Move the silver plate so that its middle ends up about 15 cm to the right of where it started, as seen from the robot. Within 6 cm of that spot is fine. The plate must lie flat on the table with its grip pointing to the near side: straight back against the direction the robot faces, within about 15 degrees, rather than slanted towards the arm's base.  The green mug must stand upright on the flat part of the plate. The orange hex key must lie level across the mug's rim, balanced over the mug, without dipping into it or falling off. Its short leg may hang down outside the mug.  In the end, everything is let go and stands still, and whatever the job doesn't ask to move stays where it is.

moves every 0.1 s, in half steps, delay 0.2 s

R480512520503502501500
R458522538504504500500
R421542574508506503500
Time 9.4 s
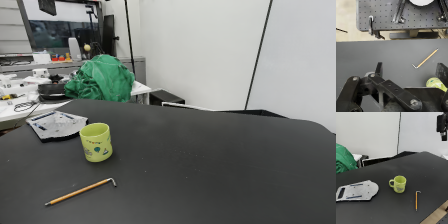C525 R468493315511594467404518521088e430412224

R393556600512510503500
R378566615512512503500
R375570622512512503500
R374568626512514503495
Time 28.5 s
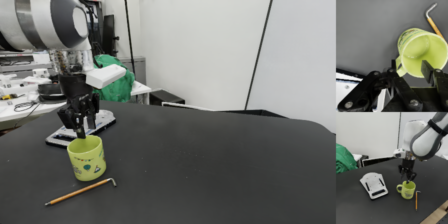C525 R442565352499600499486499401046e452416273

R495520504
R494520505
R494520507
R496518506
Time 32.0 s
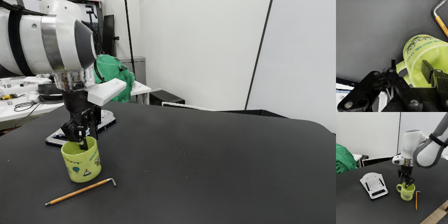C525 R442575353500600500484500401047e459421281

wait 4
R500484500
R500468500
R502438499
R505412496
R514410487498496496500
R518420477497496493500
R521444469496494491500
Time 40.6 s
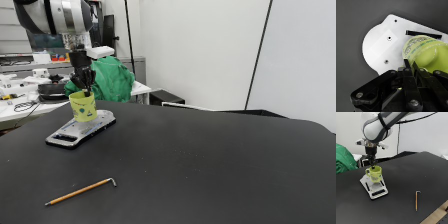C525 R418559413501600501486501401006e454443309

R500524524
R504506514
R502494510
R502490505
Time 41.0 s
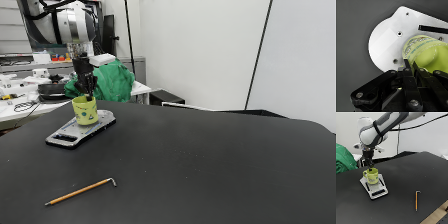C525 R416566418500600500485500401006e453452314

R502490504
R501492502
R501492502
R501496502
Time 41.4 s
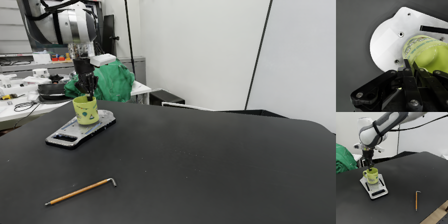C525 R417566419500600500485500401006e452452315

hold
hold
hold
hold
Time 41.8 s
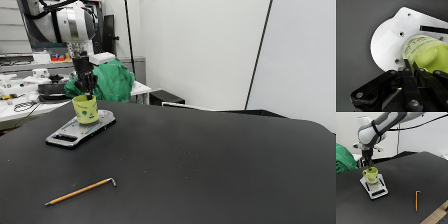C525 R416565419502600499485499401006e452452315

R501504502
R499508503
R498514505
R498518505
R496520506
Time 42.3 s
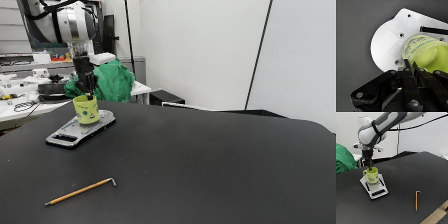C525 R417565419502600499485499401006e452453315

R496518506
R496518506
R496516506
R495520504
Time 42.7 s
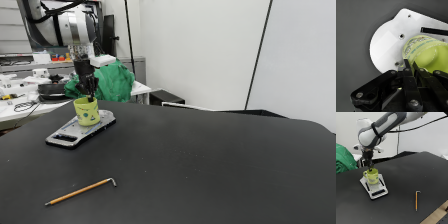C525 R417567419503600498485499401006e451454316

R495524504
R495528504
R495532504
R495536504
R500500500500500500494
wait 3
R500500500500500500527
R500500500500500500527
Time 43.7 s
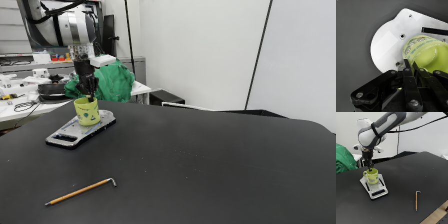C525 R417567420503600499485499401006e451454316

R500500500500500500527
R498504496500500500518
R499504494498500501509
R499506494
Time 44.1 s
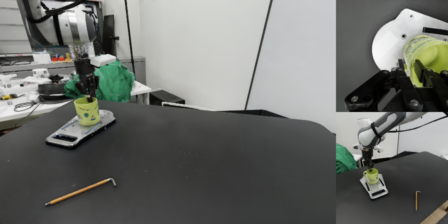C525 R417567420503600499485500401029e451454316

R500504496
R498504496
R498504496
R498504496
